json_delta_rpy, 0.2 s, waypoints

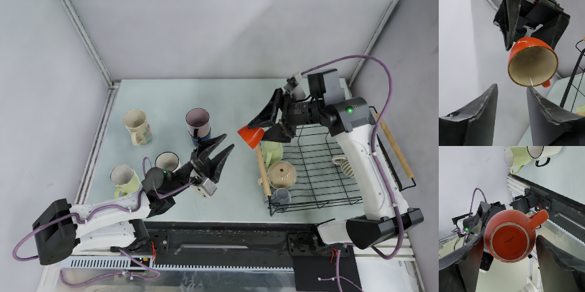R 226 -80 373, 24 83 -51, -5 -51 -86, 56. L 191 5 357, 36 -81 46, -44 -58 -69, 31. Camera -174 -3 966, 51 4 -86, 2 -100 -3

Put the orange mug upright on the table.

{"right": {"position": {"x": -0.8, "y": -0.9, "z": 0.5}, "rotation": {"roll": -0.1, "pitch": -0.3, "yaw": -0.1}, "grip": 0.47}, "left": {"position": {"x": 0.0, "y": -0.1, "z": -0.1}, "grip": 0.38}}
